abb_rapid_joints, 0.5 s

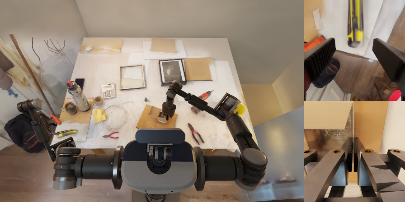R joints -29 88 26 -76 54 103 82, 437 -79 54, 1 0 -100, -32 -95 0, 2. L joints -106 -60 61 -109 -31 136 90, 320 706 105, 3 -7 -100, -97 -25 -1, 60. Camera -165 15 1293, 52 2 -85, 1 -100 -1
T_ROB_R: MoveAbsJ [-29.1,88.0,25.8,-76.1,54.5,103.5,81.6], vmax, fine, tool0;
T_ROB_R: g_MoveTo 1.9;
T_ROB_L: MoveAbsJ [-105.8,-59.7,61.0,-109.0,-31.1,135.8,90.4], vmax, fine, tool0;
T_ROB_L: g_MoveTo 59.8;

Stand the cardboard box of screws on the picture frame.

T_ROB_R: MoveAbsJ [-29.2,87.9,25.7,-75.6,54.5,103.2,80.8], vmax, fine, tool0;
T_ROB_R: g_MoveTo 30.5;
T_ROB_L: MoveAbsJ [-105.7,-59.7,61.2,-108.4,-31.2,135.8,90.5], vmax, fine, tool0;
T_ROB_L: g_MoveTo 61.7;
